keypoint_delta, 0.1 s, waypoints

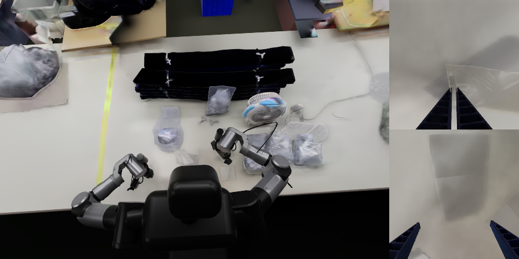R 148 1244 315, 0 100 1, 61 1 -79, 102. L -306 1275 214, 0 100 0, -88 0 47, 8. Camera 1292, -1 93 37, 100 1 0

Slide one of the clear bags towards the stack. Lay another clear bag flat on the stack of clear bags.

R519526502490500498511501504 L500501500506499496492499504
